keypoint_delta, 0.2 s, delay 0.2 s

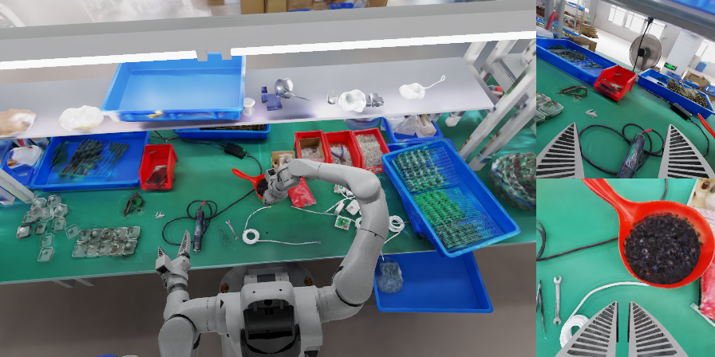R -22 1275 690, -25 95 16, 89 16 42, 14. L -405 1175 462, -30 36 89, 86 -30 41, 119. Camera 1407, -1 84 55, 100 2 0

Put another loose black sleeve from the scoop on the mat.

R517493549479491500485497506 L500500500500500500500499500
